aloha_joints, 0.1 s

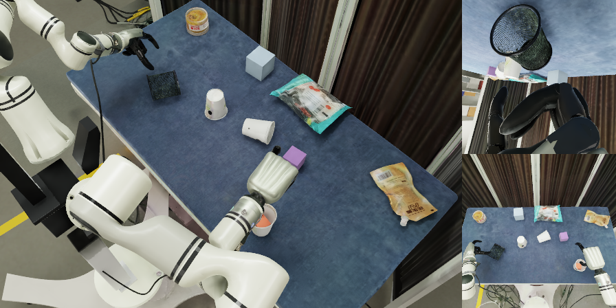R joints 19 -68 5 -117 -77 76 -30, 351 -237 202, 25 58 -78, 85 26 46, 96, tips -35 74 132, -45 158 134, -44 80 83, -55 83 62, -71 78 52. L joints -28 -77 -36 -116 -4 79 27, 411 320 133, 55 -65 -53, 69 71 -15, 96, tips 33 73 133, 48 155 137, 49 78 90, 57 81 65, 73 79 54. Camera -39 -554 1080, 35 40 -85, 74 -67 -1
[-0.493, -1.341, -0.630, -2.019, -0.076, 1.375, 0.463, 1.00, 0.033, 0.073, 0.133, 0.048, 0.155, 0.137, 0.049, 0.078, 0.090, 0.057, 0.081, 0.065, 0.073, 0.079, 0.054, 0.326, -1.184, 0.081, -2.037, -1.339, 1.333, -0.531, 1.00, -0.035, 0.074, 0.132, -0.045, 0.158, 0.134, -0.044, 0.080, 0.083, -0.055, 0.083, 0.062, -0.071, 0.078, 0.052]

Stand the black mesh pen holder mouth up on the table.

[-0.492, -1.331, -0.772, -1.964, -0.404, 1.337, 0.429, 1.00, 0.033, 0.073, 0.133, 0.048, 0.155, 0.137, 0.049, 0.078, 0.090, 0.057, 0.081, 0.065, 0.073, 0.079, 0.054, 0.326, -1.184, 0.081, -2.037, -1.339, 1.333, -0.531, 1.00, -0.035, 0.074, 0.132, -0.045, 0.158, 0.134, -0.044, 0.080, 0.083, -0.055, 0.083, 0.062, -0.071, 0.078, 0.052]
